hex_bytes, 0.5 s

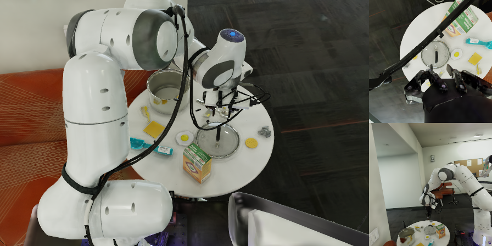R 129 962 804, -1 100 1, -99 -1 12, 49. Camera 1125, 0 78 62, 100 0 0

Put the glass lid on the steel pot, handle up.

82B8149E68077F580F6F5
